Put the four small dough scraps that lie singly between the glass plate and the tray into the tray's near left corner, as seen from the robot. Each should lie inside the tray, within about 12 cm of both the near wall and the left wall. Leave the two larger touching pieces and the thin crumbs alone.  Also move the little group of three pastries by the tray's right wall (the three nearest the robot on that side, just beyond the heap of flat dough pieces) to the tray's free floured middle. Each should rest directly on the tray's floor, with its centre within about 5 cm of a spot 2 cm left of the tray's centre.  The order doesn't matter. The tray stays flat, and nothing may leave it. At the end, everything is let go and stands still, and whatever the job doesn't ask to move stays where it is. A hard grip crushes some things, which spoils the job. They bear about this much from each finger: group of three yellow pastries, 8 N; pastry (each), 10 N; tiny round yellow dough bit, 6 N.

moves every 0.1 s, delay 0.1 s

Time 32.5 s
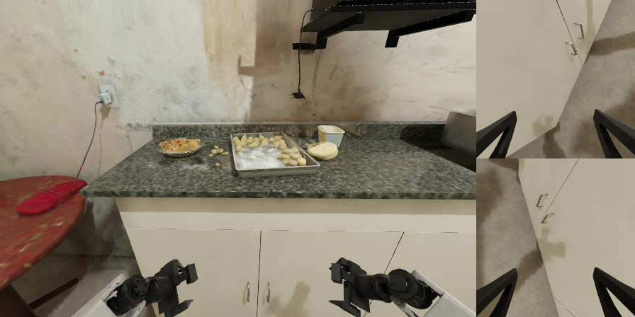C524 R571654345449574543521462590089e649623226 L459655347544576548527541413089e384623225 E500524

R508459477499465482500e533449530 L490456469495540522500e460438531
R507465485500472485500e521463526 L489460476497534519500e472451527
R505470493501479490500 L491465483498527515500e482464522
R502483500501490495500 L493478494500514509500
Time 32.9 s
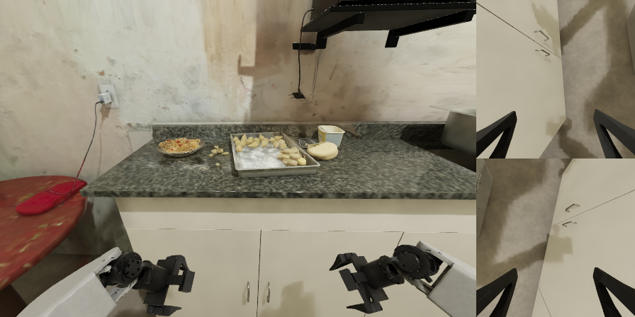C524 R572643338450583523480463591089e658611234 L459644338544586527484537409089e375610233 E500524

R501494501500497498500 L496491501501504503500
R502502500 L498502499
R503502500 L498505497
R503501501 L498504498
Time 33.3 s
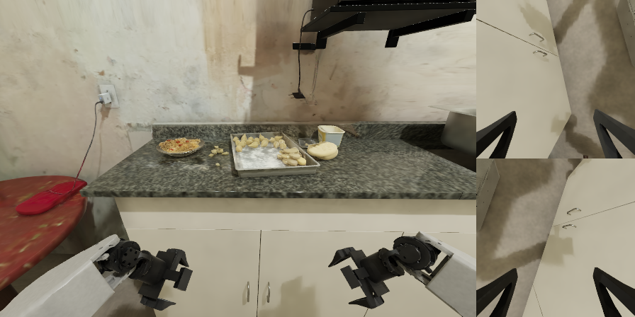C524 R571640337450584520473463589089e658609237 L458639338542587525475538411089e373605236 E500524

R503501501 L498503498
R503501500 L498502498
R502501500 L498501499
hold
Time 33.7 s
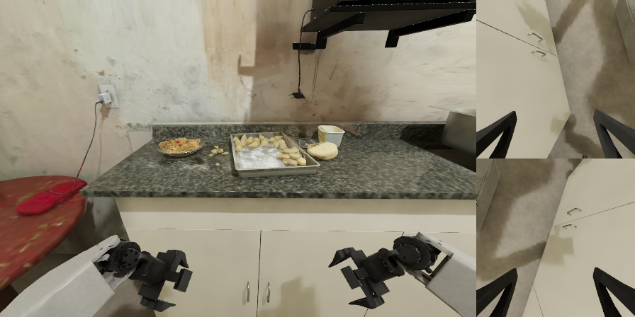C524 R571640337450584520473463589089e658609237 L458639337542588524475537411089e373605236 E500524

hold
hold
R500493500e500492499 L500493500e500493500
R500486500e500486499 L500486500e500486500
R501480501e500480498 L500480501e501480499
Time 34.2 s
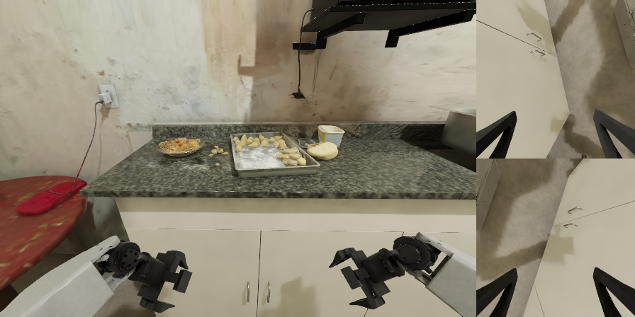C524 R572640337451585519473464589089e659608237 L458639337542588523474536410089e373604236 E500524

R500477502e497478497 L499477502e503478498
R499476501e496475496 L500476501e504475497
R499475501e496475496 L501476500e504474497
R499477501e496476495 L501476501e504476497
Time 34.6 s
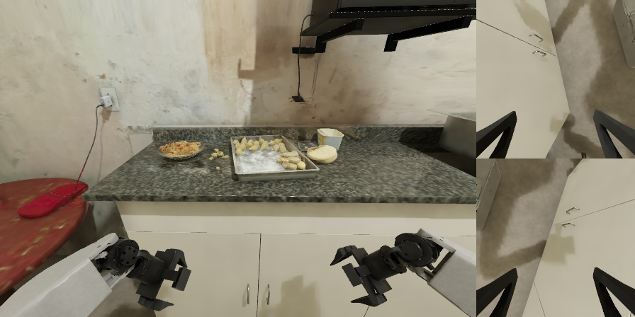C525 R571639335452585521475464590089e656608233 L456639336542588523473536411089e369604237 E500524

R499476500e495474495 L501476500e505475496
R498476500e496474495 L501476500e504475497
R497476499e496476496 L502475500e504475498
R499477500e496477496 L501476501e504476498
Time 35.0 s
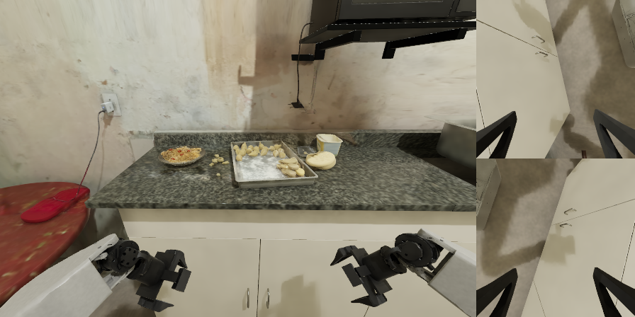C525 R571637337451585520473464589089e658606238 L456637336541588524475536410089e371603235 E500524

R499477500e496475495 L501476501e504475497
R498477500e496475496 L502476500e504475498
R499477501e496476496 L501476502e504476498
R499476500e496474495 L501476501e504474497
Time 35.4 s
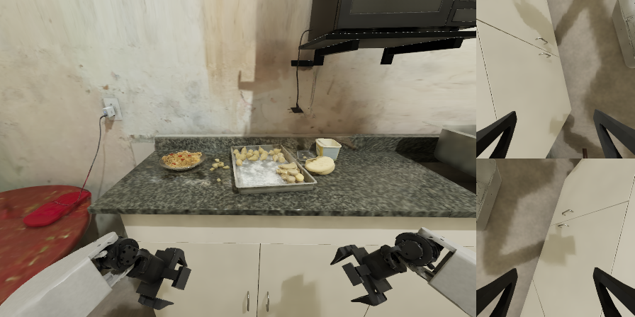C525 R570633337451585520473464589089e658602238 L455633336541588524475536410089e370599235 E500524

R498476500e496474496 L501476500e504475497
R499478500e495476495 L501476501e504476497
R499476500e495475495 L501476500e505474496
R498476500e496475496 L501476500e504474497
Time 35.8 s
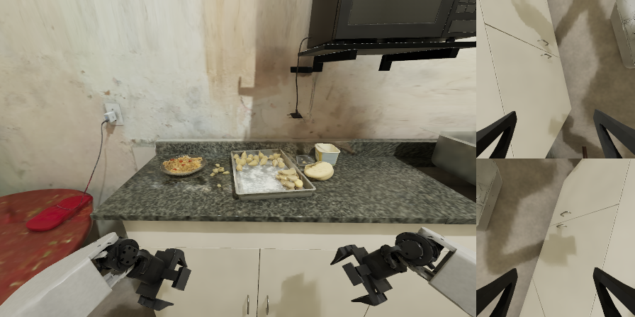C525 R574638339452585520474464589089e660606238 L458638339541588523473536411089e372603240 E500524

R497477499e496476496 L502476501e504476498
R498478500e496477496 L501476501e504477498
R499477500e496475496 L501476501e504475497
R498477499e496475496 L502476500e504475497
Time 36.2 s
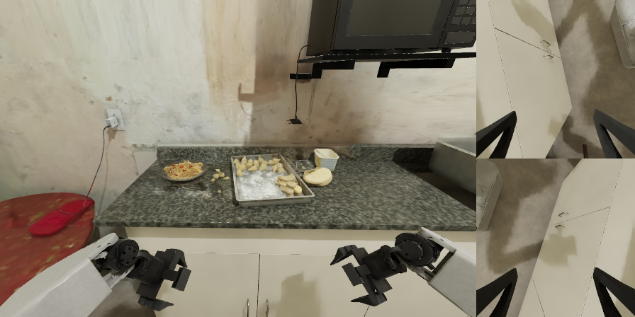C525 R571637336452585521474464589089e657606236 L456637336541588523473536411089e369603237 E500524

R498478500e496476496 L501476501e504476497
R499477500e496474496 L501476501e504474497
R498476500e496475496 L501476500e504474497
R499478500e495476496 L501476502e504476497
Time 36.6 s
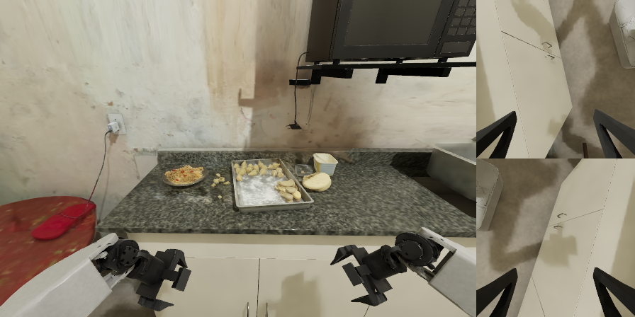C525 R574634338451585520473464589089e661603238 L459634338541588523474536410089e374600237 E500524

R498476500e495475495 L501476500e505475496
R498476500e495475496 L501475500e504475497
R497477500e496476496 L502475501e504476498
R498478500e496477496 L501477501e504476498
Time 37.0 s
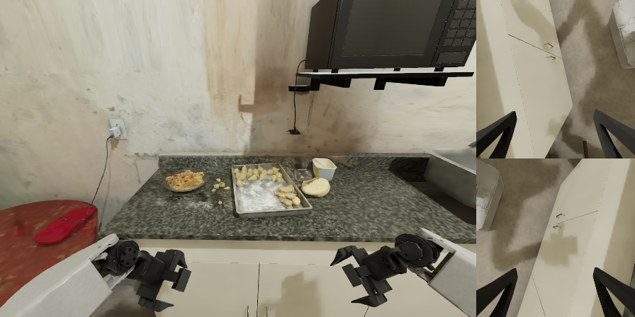C524 R571640340451585519471464589089e660609242 L456640337541588525476536410089e373605235 E500524

R499476500e496475496 L501476501e504475497
R498476500e496475496 L501476500e503475497
R498478500e496476496 L501476501e504476497
R499476501e496474496 L501476501e504474497
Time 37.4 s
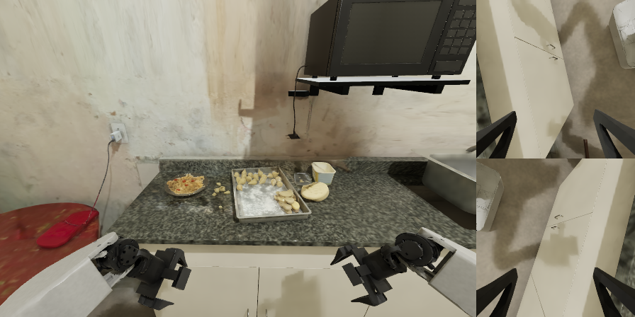C524 R568633341451585519472464589089e657602243 L453633339541588524476536410089e369598238 E500524

R499475500e496474496 L501476500e504475497
R499478500e495476496 L501476501e504476497
R499477500e495475495 L501477500e505475496
R498476500e495475496 L501476500e504474497
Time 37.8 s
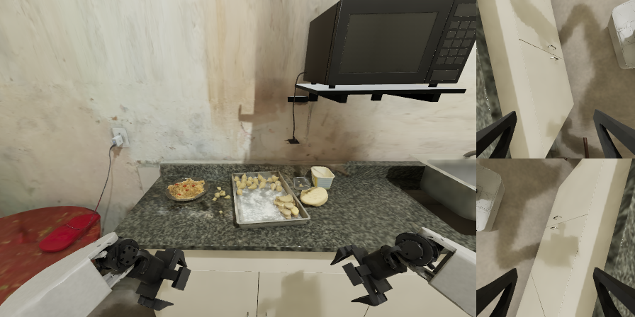C525 R570640338452585520473464589089e657609238 L455641338541588523474536410089e369606238 E500524

R497476500e496476497 L502475501e504475498
R498478500e496476496 L502476501e504477498
R498477500e496475496 L501476501e504475497
R498476500e496475496 L502476500e504475497
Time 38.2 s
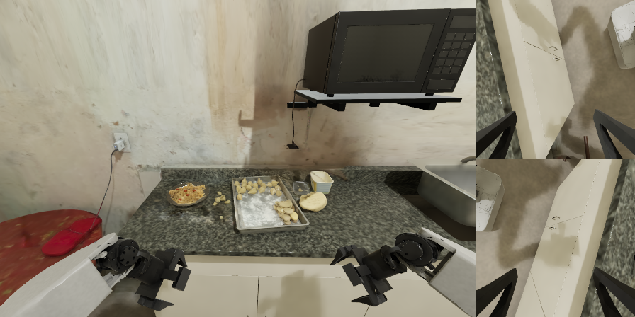C525 R570633335451585519472464589089e658603236 L455634333541588524475536410089e371599231 E500524

R498478500e496476496 L501476501e504476497
R499476500e496474496 L501476500e504475496
R498475500e496475496 L501476500e504475497
R499478500e495476495 L501477501e504476497
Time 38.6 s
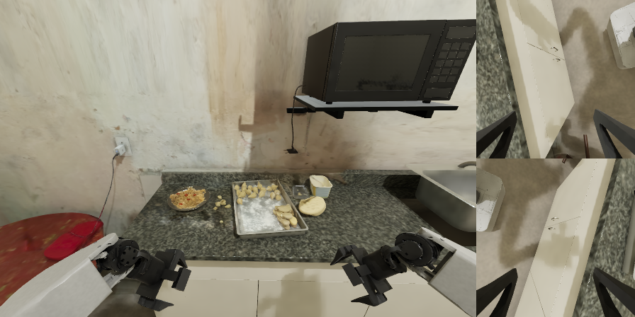C525 R570638334451585519472464589089e658607235 L455638332541588524475536410089e370604231 E500524

R499476501e495475495 L501476501e505474497
R498477500e496475496 L501476500e504474497
R497477499e496476496 L502475501e504476498
R498477500e496477496 L501476501e504476498
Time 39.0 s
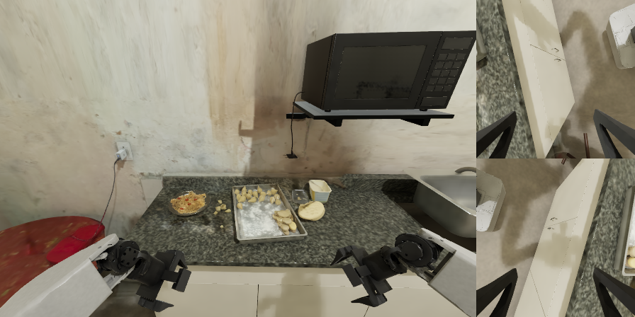C525 R573635335452585521474464590089e659604234 L458636336541588523473536411089e371601237 E500524

R499476500e496475496 L501476501e504475497
R498476500e496475496 L501476500e504475497
R498478501e496476496 L501477501e504476497
R499482501e496480496 L501481501e504480497
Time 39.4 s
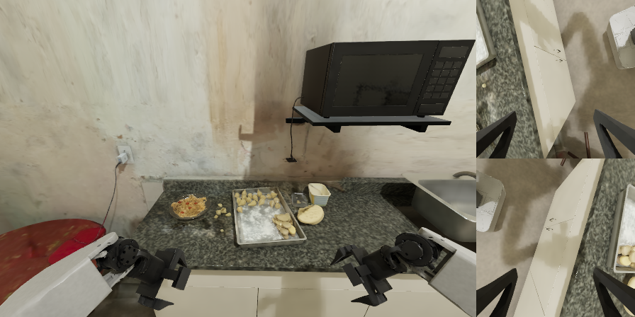C525 R572638336452585520474464589089e658607235 L457638336541588523474536411089e371604237 E500524

R499488500e496487496 L501488500e504487497
R498495500e496494496 L502494501e504494498
R498498500e496497496 L502497501e504497498
R498498500e496497496 L501497501e504497497
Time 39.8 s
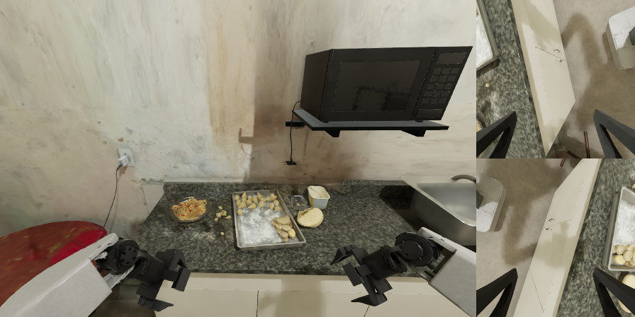C525 R571637336451585520474463589089e658606236 L457637336541588523474536410089e370603236 E500530

R498498500e496497496 L501497501e504497497
R498499500e496497496 L502498500e504497497
Re496497496 L501498501e504497497
Re496497496 Le504497497
Re496497496 Le504497497
Re497497496 Le504497497
Re497496496 Le503497497
Re497496496 Le503497497
E500627
E500627
E500589
E500522
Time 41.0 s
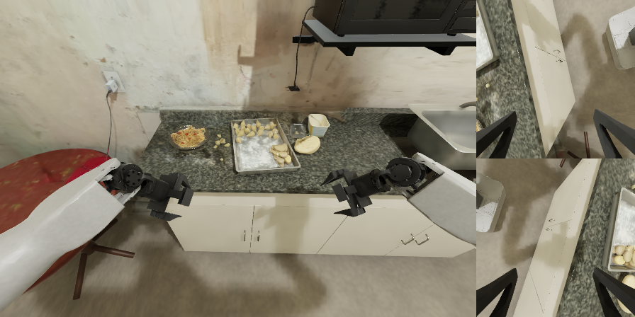C546 R565632333451585520472463589089e653601235 L450632331541588524475536410089e366598231 E500546

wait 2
B505499499
B509498499
B514497500
B518496500
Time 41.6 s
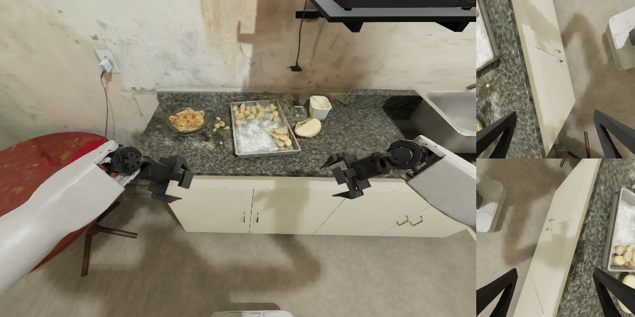C550 R568631333451585520473464589089e655600234 L454632333541588523474536410089e368597233 E500550

B519495500
B520495500
B520495500
B520495500
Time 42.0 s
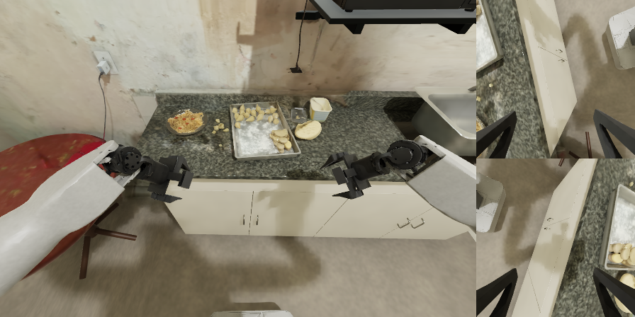C550 R571631333451585520473464589089e658600234 L456632333541588523474536410089e371597233 E500550

B520495500
B520495500
B520495500
B520495500
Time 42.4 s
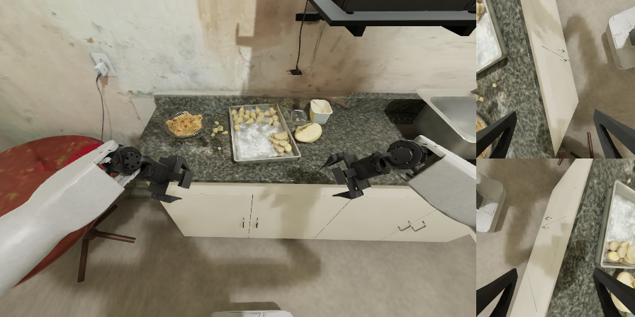C551 R566633335451585519472464589089e655602236 L452633332541588524476536410089e368598231 E500550

B519495500
B519495500
B519495500
B520495500
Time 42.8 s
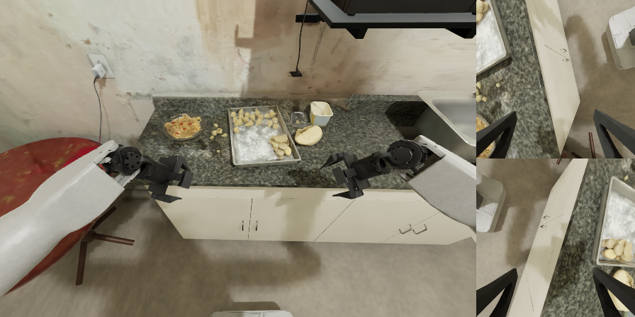C550 R571629335451585520473464589089e658598235 L456629334541588523474536410089e370595234 E500550

B520495500
B520495500
B520495500
B520495500
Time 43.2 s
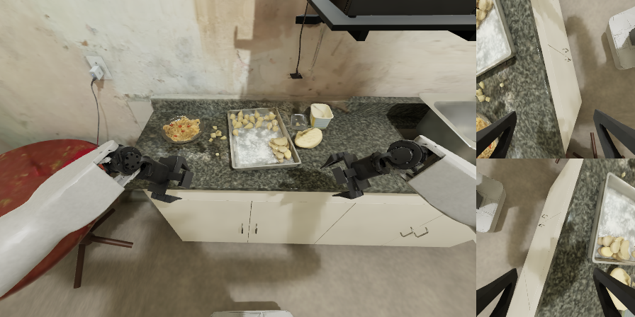C550 R567629337451585520473464589089e655598238 L453629336541588524475536410089e367595236 E500550

B520495500
B520494500
B519494500
B519494500
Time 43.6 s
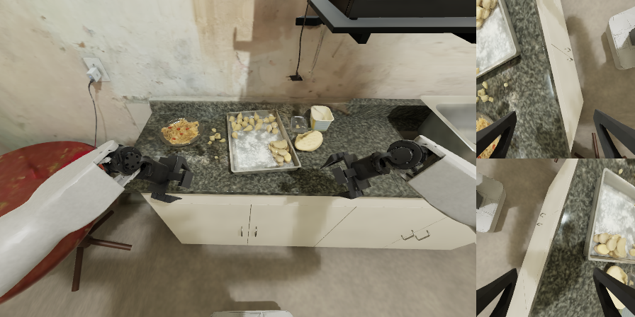C551 R565634332451585520473464589089e652603232 L450634331541588523474536410089e365600231 E500550

B519495500
B520495499
B520495500
B520495500
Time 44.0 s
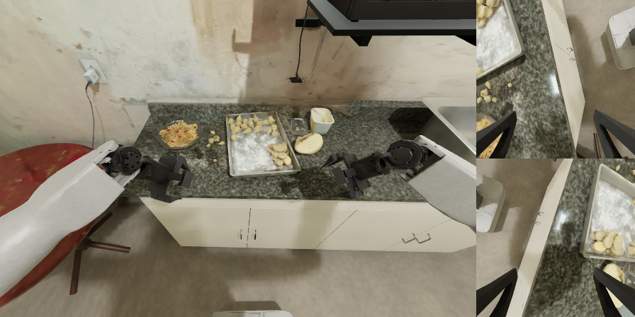C550 R569632333451585519472464589089e658601234 L455632331541588524475536410089e370597230 E500550

B520495500
B520495500
B520495500
B520495500
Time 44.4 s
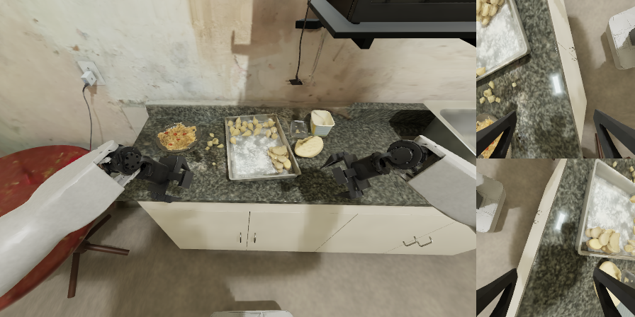C551 R571633333451585520473464589089e658602234 L457633333541588523474536410089e371599232 E500550

B519495500
B519495500
B519495500
B520495500
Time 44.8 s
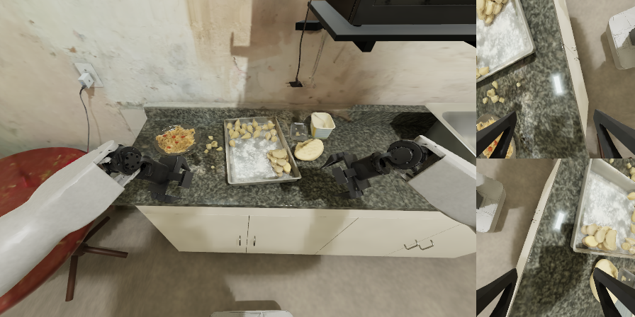C551 R571636334451585519472464589089e659605236 L456636332541588524475536410089e372602231 E500550

B520495500
B520495500
B520495500
B520495500
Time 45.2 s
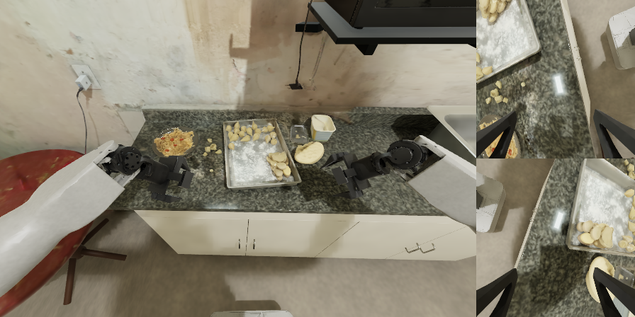C550 R569627335451585520473464589089e657597237 L455628334541588524475536410089e370593233 E500550

B520495500
B520494500
B520494500
B519494500
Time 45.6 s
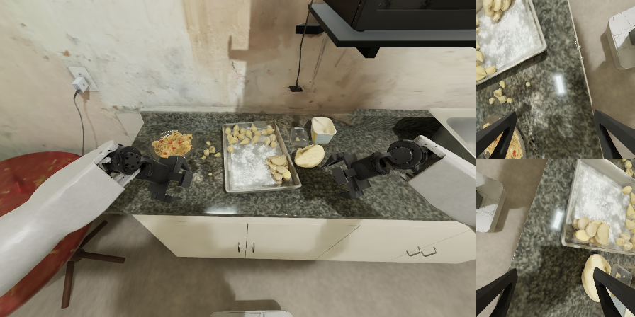C550 R570634335451585520473464589089e657603236 L456634334541588523475536410089e370599234 E500550

B519495500
B519495500
B520495499
B520495500
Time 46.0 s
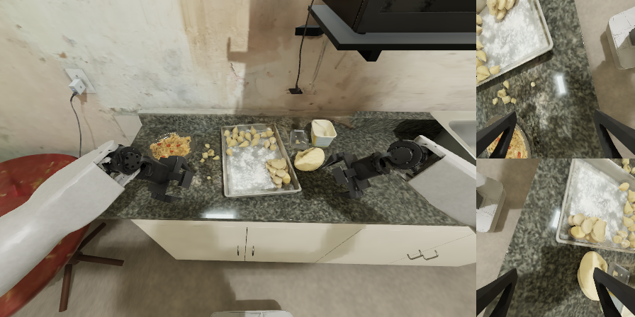C550 R568632334451585520474464589089e655601234 L454632335542588523473536411089e367597235 E500550

B520495500
B520495500
B520495500
B520495500
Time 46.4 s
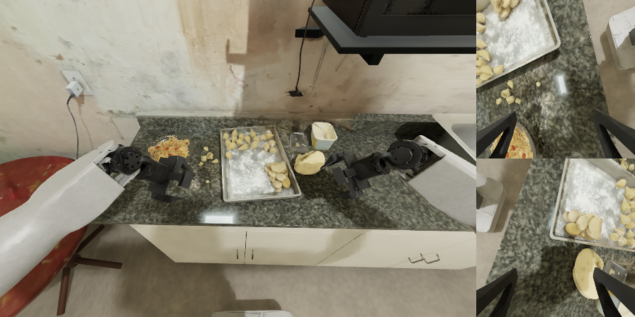C551 R571632335451585520473464589089e659601235 L457632334541588524475536410089e372597233 E500550

B520495500
B520495500
B519495500
B519495500
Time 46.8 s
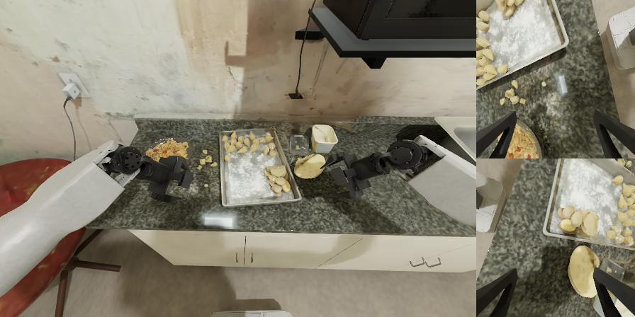C550 R571631335451585520473464589089e658600236 L456631334541588524475536410089e371597234 E500550

B519495500
B520495500
B520495500
B520495500
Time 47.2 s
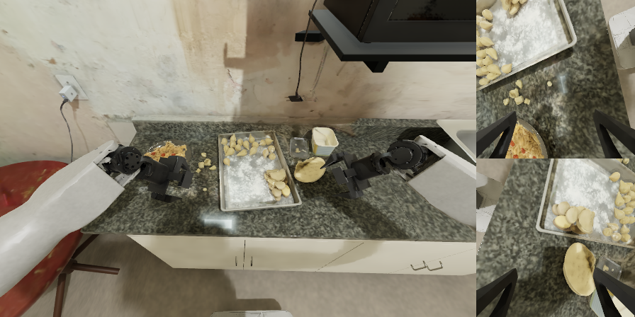C551 R570635331451585519472464589089e658604233 L455636328541588524476536410089e371601227 E500550

B520495500
B520495500
B520494500
B515495500
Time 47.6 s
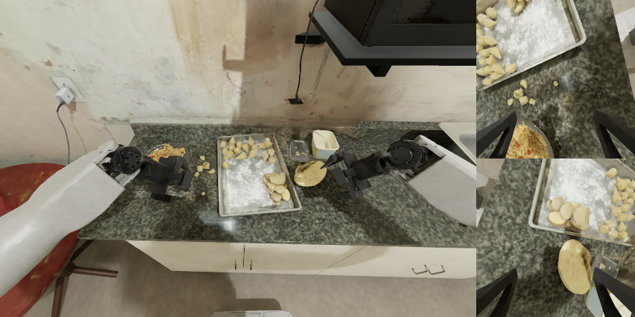C551 R570632334451585520472464589089e658602235 L456633332541588524475536410089e371598231 E500550

B510496500
B505498500
hold
hold
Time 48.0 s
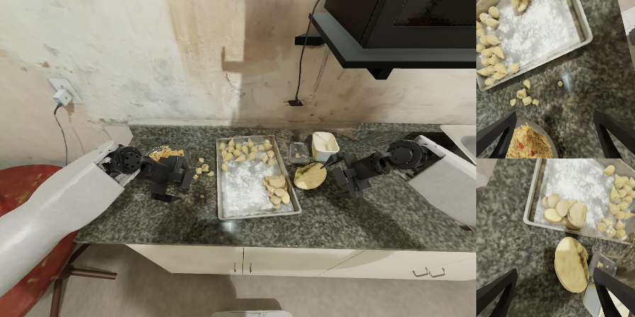C550 R571634335451585520473464589089e658603236 L456634334541588524475536410089e372600236 E500550

hold
L501504511499499502495
L501509521497499505495
L503512535496498506490
L506508533497499505490
L506511546496498507490
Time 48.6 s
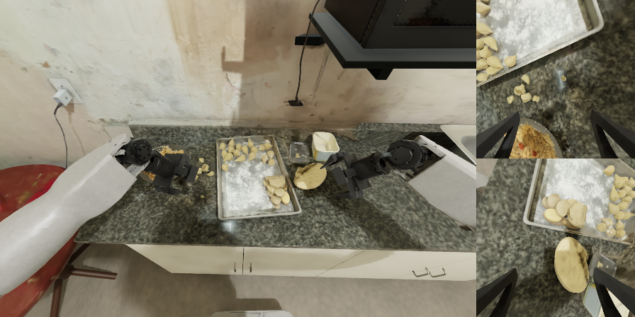C550 R571634335451585520473464589089e658603236 L456639345533592520474529408076e379605245 E500550

L505518556494497510490
L505524571493496512490e549508568
L509525577492497513490e556502575
L508527582491497515490e564494581
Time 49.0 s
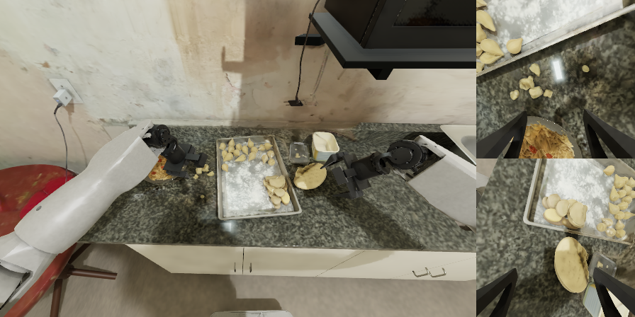C550 R571634335451585520473464589089e658603236 L456647361521597513474519405062e391608261 E500550

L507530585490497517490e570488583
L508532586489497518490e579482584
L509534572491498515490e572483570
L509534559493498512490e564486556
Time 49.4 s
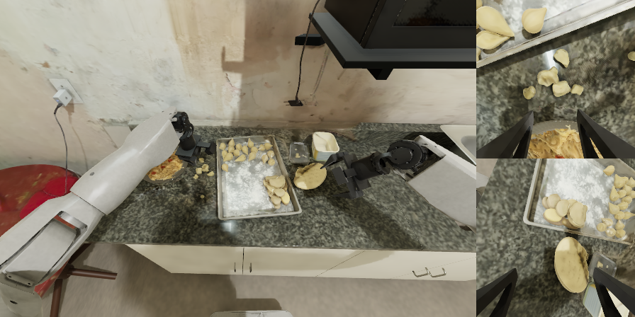C550 R571634335451585520473464589089e658603236 L456658381507600504475506403045e406607280 E500550

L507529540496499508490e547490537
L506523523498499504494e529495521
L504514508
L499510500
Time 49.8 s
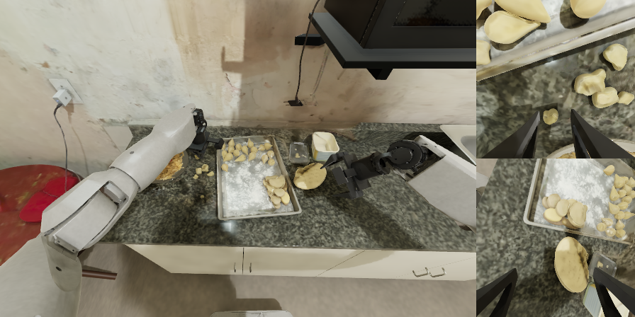C550 R571634335451585520473464589089e658603236 L459666392500600501475501403036e419604291 E500550

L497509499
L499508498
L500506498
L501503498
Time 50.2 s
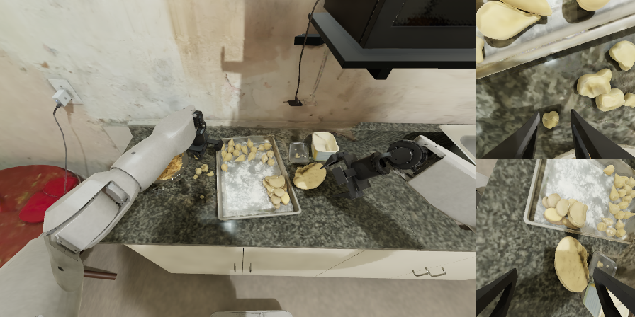C550 R570633332451585520473464589089e657602233 L456668389500600501476501403036e419604288 E500550

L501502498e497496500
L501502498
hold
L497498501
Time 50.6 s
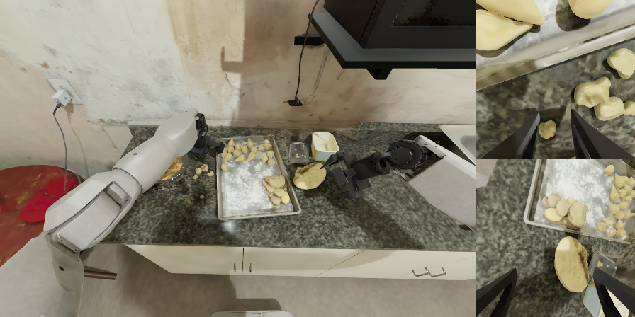C550 R570633332451585520473464589089e657602233 L458669388500600500475500403036e419604288 E500550

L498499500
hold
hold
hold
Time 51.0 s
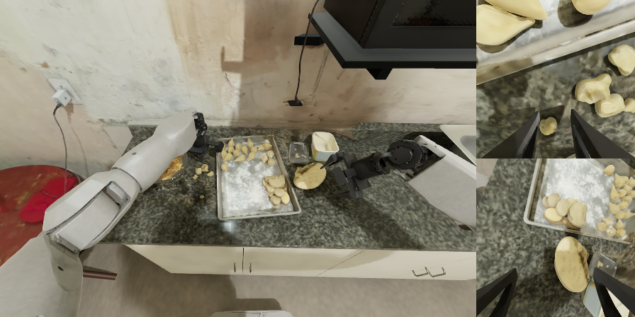C550 R570633332451585520473464589089e657602233 L457669389500600500476500403036e418604288 E500550

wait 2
L500489500
L500478500
L489470507500501499500
L477467515
